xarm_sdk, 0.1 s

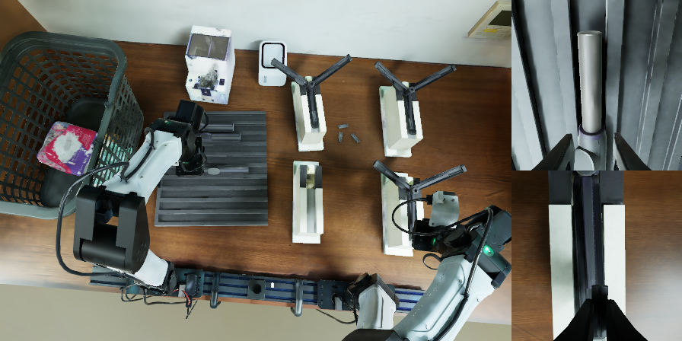R 174 -383 144, 37 -10 -92, -5 -99 9, 8. L 315 205 67, 7 -1 -100, 99 9 6, 24. Camera 51 20 897, 30 2 -95, 7 -100 1
right.set_servo_cartesian([173.6, -382.7, 144.5, 174.6, -21.8, -0.8])
right.set_gripper_position(73)
left.set_servo_cartesian([314.8, 204.6, 67.0, 176.3, 0.7, 95.0])
left.set_gripper_position(205)

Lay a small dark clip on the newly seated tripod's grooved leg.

right.set_servo_cartesian([178.5, -379.0, 143.3, 174.3, -24.3, 1.2])
right.set_gripper_position(0)
left.set_servo_cartesian([314.6, 204.7, 67.0, 176.4, 0.7, 95.0])
